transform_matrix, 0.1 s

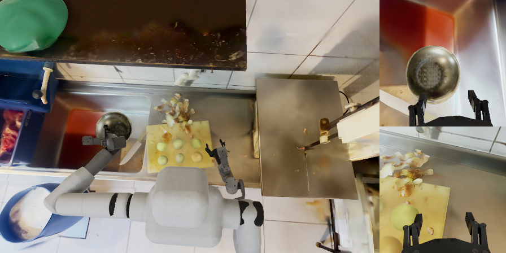R 326 -133 386, 88 30 -37, 35 -93 7, 71. L 356 479 352, 38 55 -74, 88 5 48, 72. Camera 44 -17 1550, 30 2 -95, 6 -100 0
right matrix: 0.323 0.353 0.878 0.326 0.194 -0.933 0.303 -0.133 0.926 0.072 -0.370 0.386; gripper: 0.071
left matrix: -0.299 0.876 0.377 0.356 0.832 0.046 0.552 0.479 0.467 0.480 -0.743 0.352; gripper: 0.072

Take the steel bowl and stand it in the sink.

right matrix: 0.322 0.354 0.878 0.326 0.195 -0.932 0.304 -0.133 0.926 0.073 -0.369 0.386; gripper: 0.072
left matrix: -0.291 0.880 0.375 0.362 0.839 0.046 0.543 0.480 0.460 0.473 -0.751 0.366
